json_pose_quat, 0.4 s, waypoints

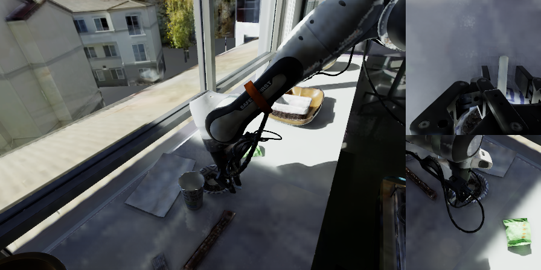R 542 102 46, -37 0 -93, 1 100 0, 38. Camera 317 556 613, 50 -66 -56, -82 -57 -7
{"arm": {"position": [0.542, 0.102, 0.046], "rotation": [0.189, -0.003, -0.982, 0.000], "gripper": 0.038}}

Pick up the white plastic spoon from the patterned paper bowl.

{"arm": {"position": [0.530, 0.101, 0.108], "gripper": 0.084}}
